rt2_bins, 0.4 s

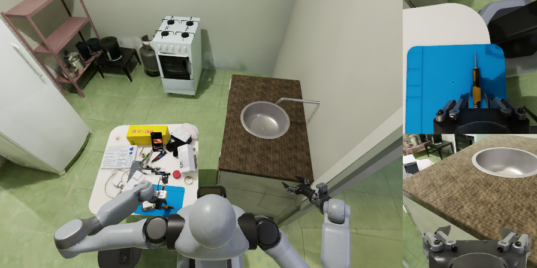R 293 -451 229, 74 31 -60, 37 -93 -1, 90. L 213 276 21, -2 -19 -98, -99 12 0, 30. Camera -145 16 1328, 57 2 -82, -1 -100 -3

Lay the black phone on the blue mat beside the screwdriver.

0 128 128 128 128 128 128 0 128 129 134 128 128 128 154
